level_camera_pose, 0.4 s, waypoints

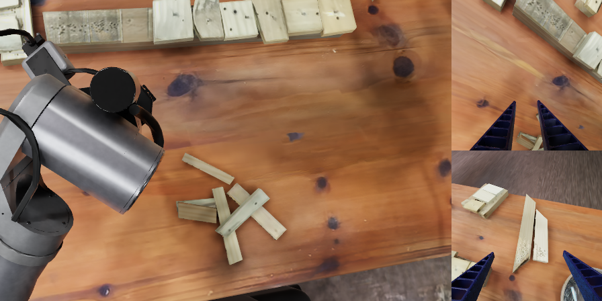R 422 656 418, -33 61 72, 91 -1 42, 103. L -22 743 153, 4 95 31, 74 -23 63, 34. Camera 844, 16 98 15, 99 -16 0
R606664354467561572591499542103 L494686288504595531574477563034

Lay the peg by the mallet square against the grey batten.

L515696280500600500545500589034
